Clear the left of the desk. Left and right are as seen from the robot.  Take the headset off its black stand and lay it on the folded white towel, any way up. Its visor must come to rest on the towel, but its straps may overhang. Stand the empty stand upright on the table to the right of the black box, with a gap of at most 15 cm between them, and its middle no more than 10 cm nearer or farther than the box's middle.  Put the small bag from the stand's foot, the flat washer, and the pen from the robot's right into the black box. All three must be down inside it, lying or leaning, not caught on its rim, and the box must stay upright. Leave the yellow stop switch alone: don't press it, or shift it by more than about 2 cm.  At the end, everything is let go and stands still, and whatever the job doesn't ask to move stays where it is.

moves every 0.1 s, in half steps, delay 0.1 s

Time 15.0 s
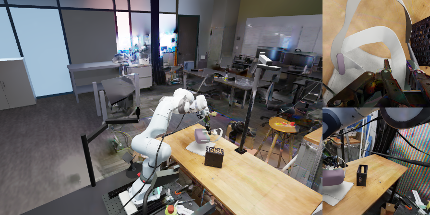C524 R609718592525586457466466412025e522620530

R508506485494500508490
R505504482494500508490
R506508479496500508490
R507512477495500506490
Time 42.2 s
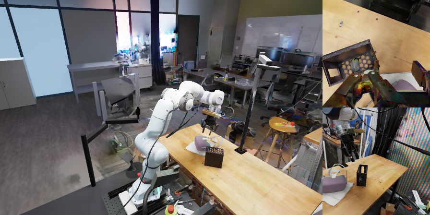C524 R587696558469589467420494560054e524599504

R278672547487522525500e504512520
R324634528491516518500e500508513
R288638512485520517500e499506511
R246632494479526519500e499504509
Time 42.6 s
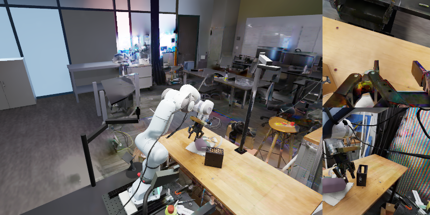C524 R556719567454582465427488568054e525603508

R298596486483522514500e496498501
R256598464476522516500e497502505
R225588440467526517500e497502505
R287562443475522512500e498498501
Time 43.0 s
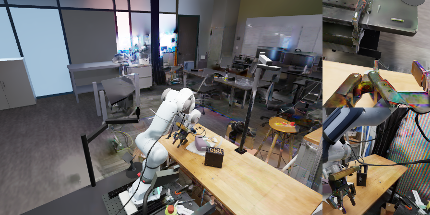C524 R523733567442573463436489576054e526604510

R266556417468520510500e499500503
R264540396463522508500e498500501
R252526373456522506500e500500500
R324520394467514502500e497498499
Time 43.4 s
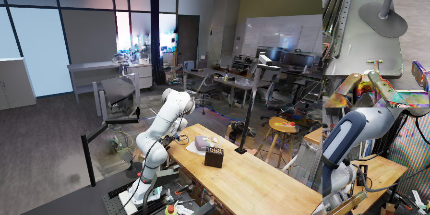C524 R486740558432560458446498584054e527606511

R353512393470512497500e497496497
R388506405474510496500e500496494
R416502420480510496500e499494492
R450504440488506495500e499494492
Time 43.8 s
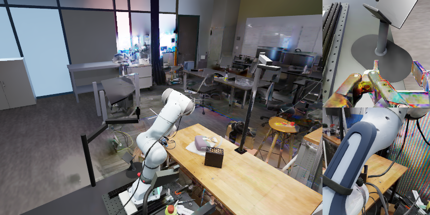C524 R461740545429551452450511586054e527607512

R479508460494504495500
R496508474
R500508481
R500508481
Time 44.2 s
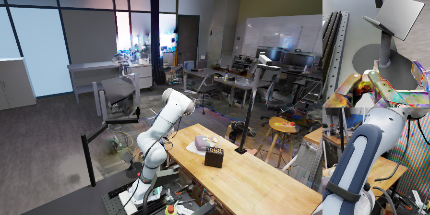C524 R457740542428550452452514587054e527607512

R498510480
R498508480
R500506485
R501502491
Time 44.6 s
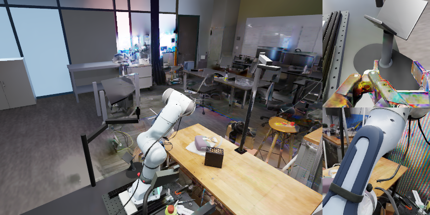C524 R457741540428550452453515587054e528607512

R504500499
R504498501
R504498501
R504498501
R504498501
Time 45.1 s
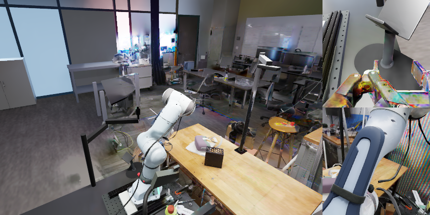C524 R456741539428550452453515587054e527607512

hold
hold
hold
hold
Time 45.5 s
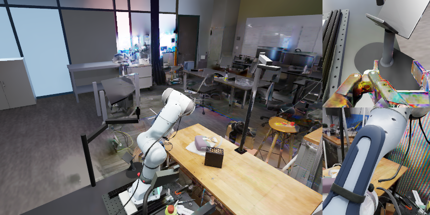C524 R457741540428551452453515587054e527606511

hold
R483510485
R464522473
R449534466
R438542463
R430546465
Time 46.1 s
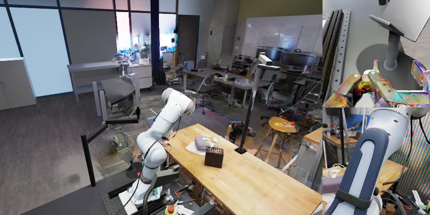C524 R454743536429552452452516587054e527607512

R428548466
R435544472
R443540478
R455534485
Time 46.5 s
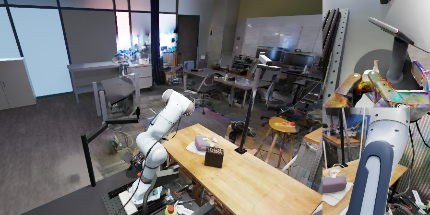C524 R446748530430552451452515586054e527610516

R465530490
R475524495
R480522498
R485518500
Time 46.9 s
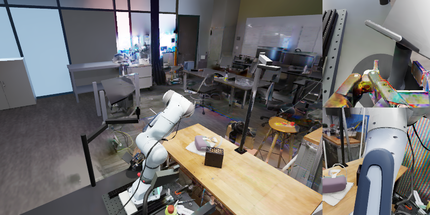C524 R442750528429551452452515586054e528613518

R490518501
R492516502498502501460
R493514504498502501460
R493514504498502501460
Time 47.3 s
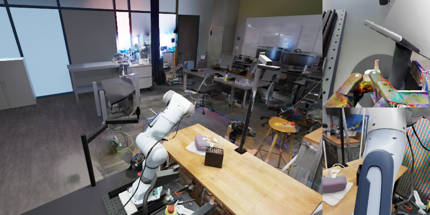C524 R441751527429551452452515587042e529613519

R493512504498502501460
R495500504498500501468
R495490504499500503472
R495466504499500503472
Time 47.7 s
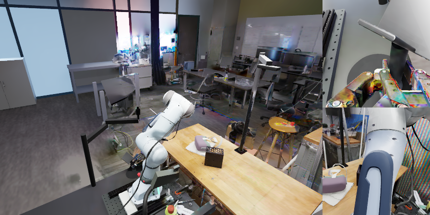C524 R441751528429551452453515587029e528613519

R495440504499500503472
R496416501
R503400497
R512422492
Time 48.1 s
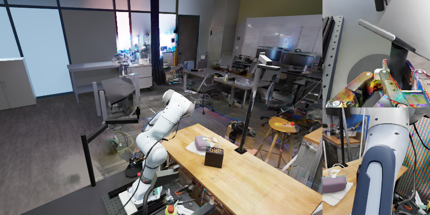C524 R439745529427550453453514587029e527611517

R517448486
R514472485
R507480487
R503480491
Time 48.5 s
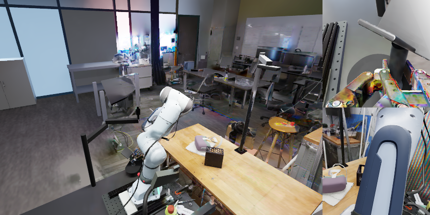C524 R440740529429552453453514587029e524604511

R502480493
R503484497
R504490499
R502494499
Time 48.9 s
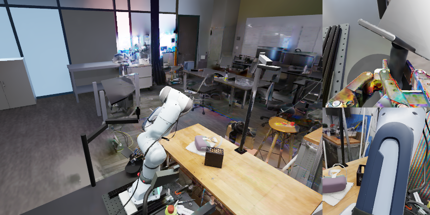C524 R440738528428550452453515587028e524603510

hold
hold
hold
hold
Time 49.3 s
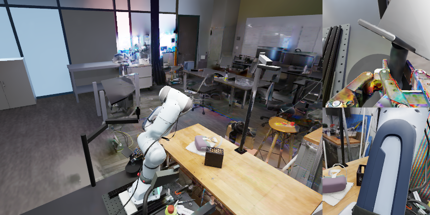C524 R441737528428551452452515587028e523602509

hold
R526494515500510500490
R551488528500520500490
R573482538502528499490
R589478537503532501490
R596476531504534501490
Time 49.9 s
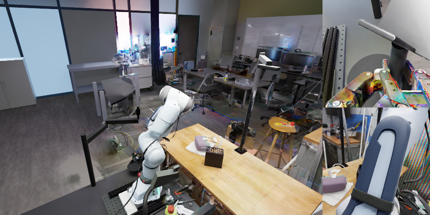C524 R447736532424550459462517591028e524600505

R594478525504532501490
R595478514504532501490
R593480510504530499490
R592480507504528499490
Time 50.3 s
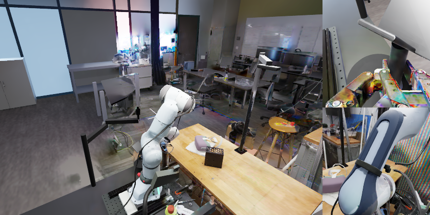C524 R461732537417550474479517596028e523595495

R595480502504528499490
R598482498504528499490
R599482496504528499490
R601482493506528498490
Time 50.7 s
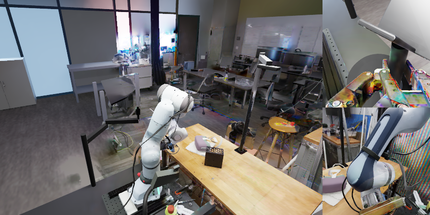C524 R474729538415550487495517598028e520592489

R601482493506528500490
R601482495506528500490
R603482495506528500490
R606480496506528500490
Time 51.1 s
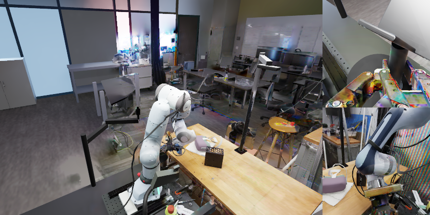C524 R488727536414551500510517598028e517589484

R603480495504526501490
R604480492504526501490
R606482490504526501490
R605482486504526501490
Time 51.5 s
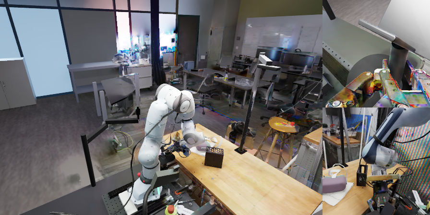C524 R503724535415551514525517595028e516588480

R605484481504524501490
R607484479504524499490
R604486478502522499490
R605488473502522499490
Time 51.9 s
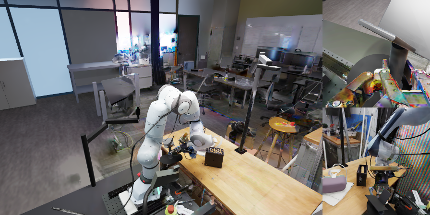C524 R517722534418551527539515591028e517588477

R604490471500522500490
R604492469499522503490
R604494469499524503490
R606496469499524504490
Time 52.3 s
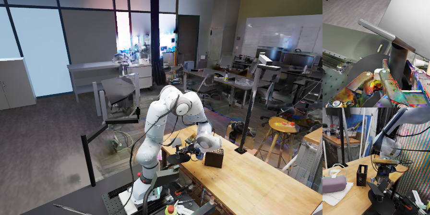C524 R531719531423552538551513585028e518589473

R604498469499524504490
R606500469498524507490
R606504469498524507490
R606504469498524507490
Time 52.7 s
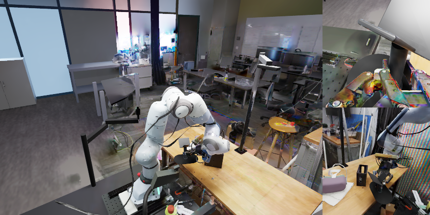C524 R545717528429552548562513578028e521590470

R605508467500526506490
R607508466500526506490
R605508467500526506490
R607510466500526506490
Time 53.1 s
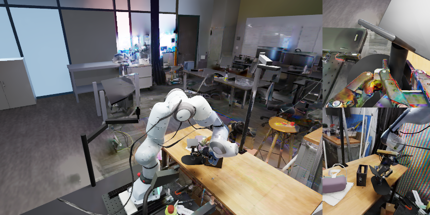C524 R559716524436553556571513569028e525592466

R607510468500528506490
R607512468501528508490
R607514468502528508490
R609516466502528508490
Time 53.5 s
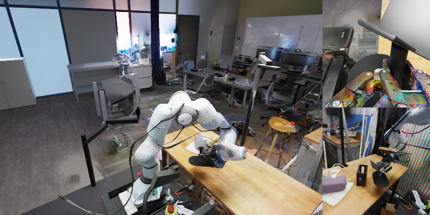C524 R573715520444553564579513560028e528595462

R608518464502528508490
R608520462501530508490
R608524462501530508490
R605526461500530506490
